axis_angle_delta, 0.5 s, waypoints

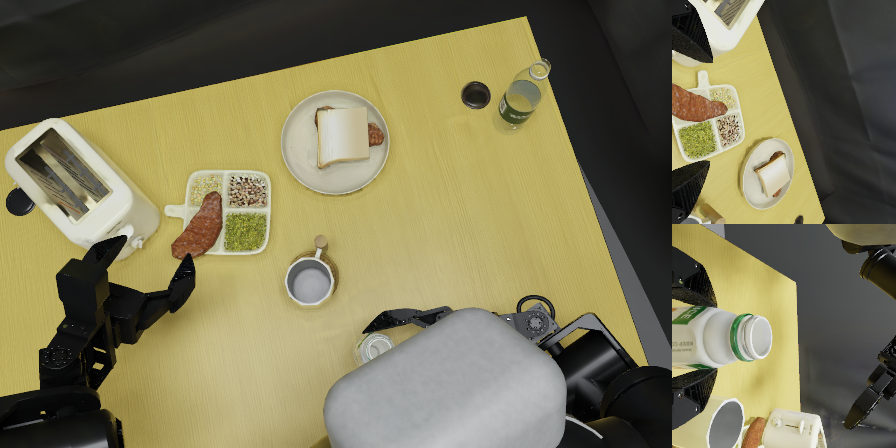R 165 2 155, 8 95 -31, 100 -9 0, 59. L 392 266 257, 70 -41 -58, -50 -87 0, 92. Camera 158 59 1127, 22 -6 -97, -25 -97 0

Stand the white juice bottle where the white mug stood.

right position: 2.7 8.7 -0.6; rotation: 0.41 0.47 0.79 3.0; gripper: 5.3
left position: 0.0 0.0 0.0; rotation: 0.52 -0.18 0.83 0.1
